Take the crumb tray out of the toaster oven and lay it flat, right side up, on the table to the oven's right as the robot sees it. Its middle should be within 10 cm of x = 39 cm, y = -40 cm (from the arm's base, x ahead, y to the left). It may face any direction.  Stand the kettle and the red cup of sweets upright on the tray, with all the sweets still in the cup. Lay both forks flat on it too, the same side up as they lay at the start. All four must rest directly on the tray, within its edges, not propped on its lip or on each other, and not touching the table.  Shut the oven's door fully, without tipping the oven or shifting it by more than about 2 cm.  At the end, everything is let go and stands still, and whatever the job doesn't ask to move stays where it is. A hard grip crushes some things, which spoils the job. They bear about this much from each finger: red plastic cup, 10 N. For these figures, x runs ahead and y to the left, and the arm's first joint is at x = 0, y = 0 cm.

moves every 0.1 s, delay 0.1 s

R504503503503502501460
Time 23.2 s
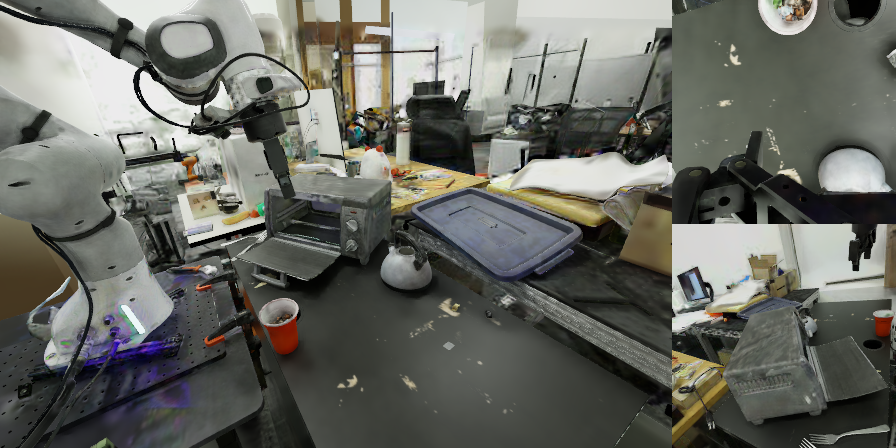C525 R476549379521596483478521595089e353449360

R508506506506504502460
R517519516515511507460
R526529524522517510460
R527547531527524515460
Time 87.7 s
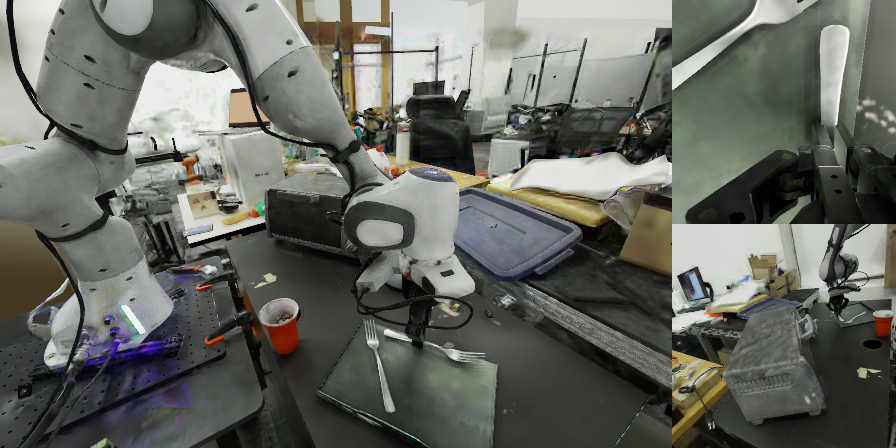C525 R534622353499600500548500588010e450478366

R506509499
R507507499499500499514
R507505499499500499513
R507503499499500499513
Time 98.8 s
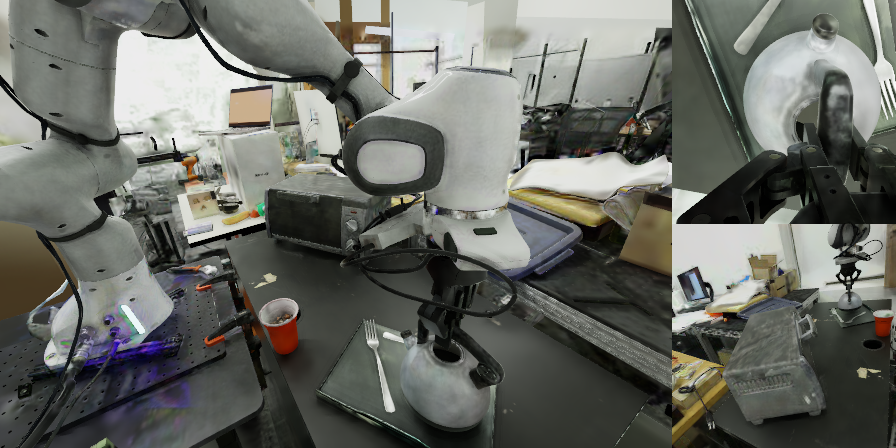C525 R536590327500600500573500568021e439465360

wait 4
R502504499
R503507498
R505512497
R506517496
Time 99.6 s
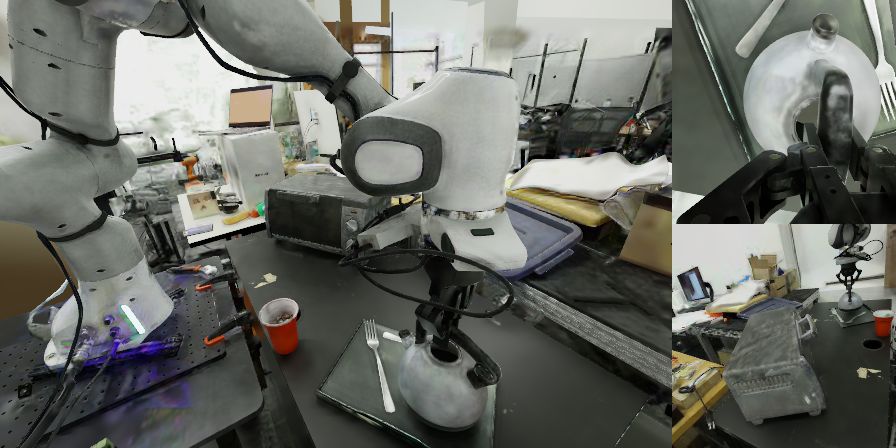C525 R536590327500600501574500568021e439465360

R508520495
R510521494
R510518495
R511513495
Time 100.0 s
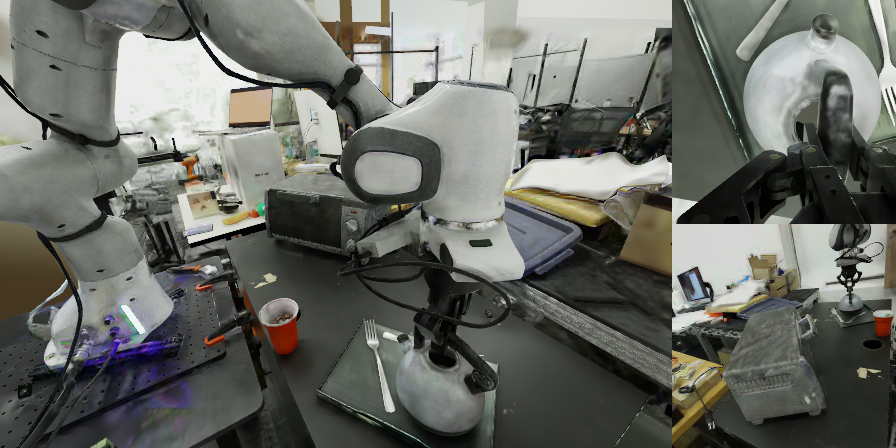C525 R535594326499600501574500568021e440466360

R511509496499500499537
R511507496499500499537
R511506496499500499536
R510507496499500500527
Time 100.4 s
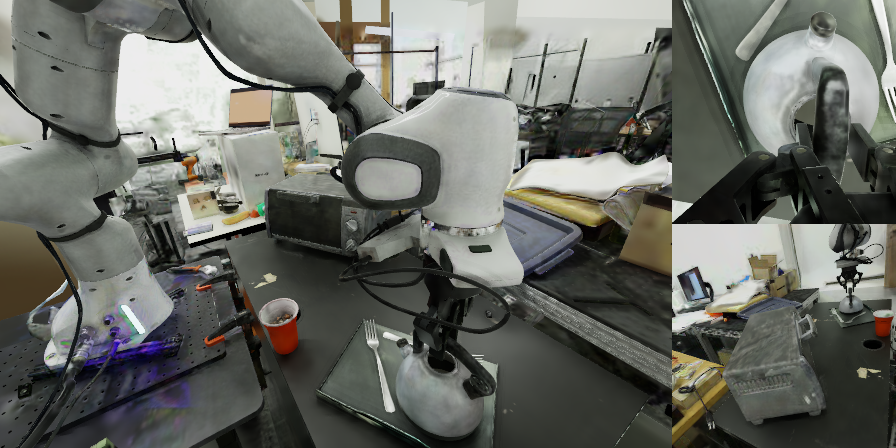C525 R536594326500600501574500568045e441467359

R509508497499500500517
R507508497499500500508
R504506498
R502503499
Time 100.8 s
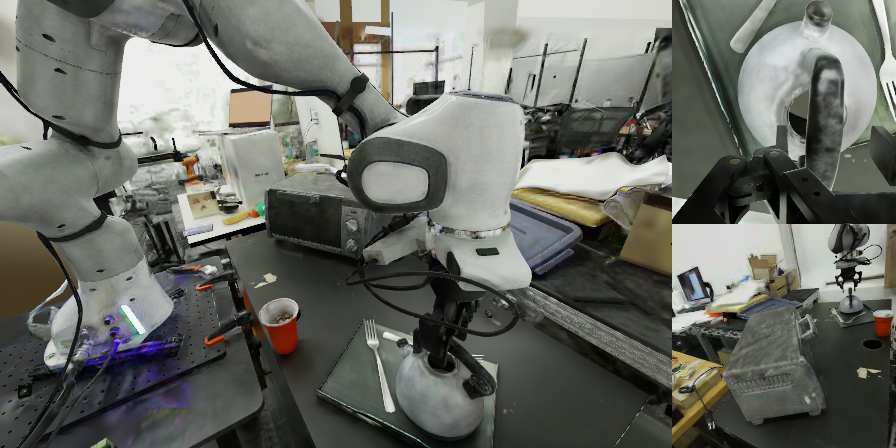C525 R538596326500600500573500568058e442468359

hold
R500498500
R499497500
R498498500
